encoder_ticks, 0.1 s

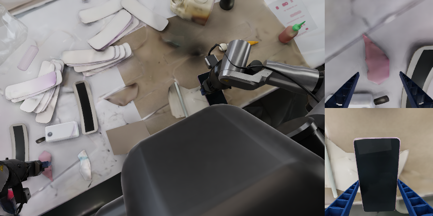R joints -11 -65 30 -119 128 -81 140, 231 -301 65, -1 0 -100, -12 -99 0, 77. L joints -45 84 -83 -83 -84 -41 102, 288 480 42, 0 0 -100, 34 94 0, 80. Camera 138 -11 905, 15 -8 -99, -46 -89 0
1924,1306,2393,691,3501,1125,3646,77,1531,3007,1108,1100,1097,1587,3210,80

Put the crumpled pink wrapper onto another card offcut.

1837,1316,2427,777,3467,1134,3446,60,1541,2961,1109,1158,1110,1591,3242,79
